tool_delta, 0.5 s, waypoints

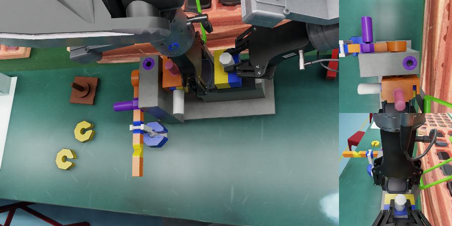R -77 523 214, -87 50 1, 1 0 100, 20. L -134 538 209, 1 100 2, 2 -2 100, 52. Camera 696, -33 92 24, 94 34 0

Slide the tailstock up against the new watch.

R503498507501500500493 L508504501498499499478
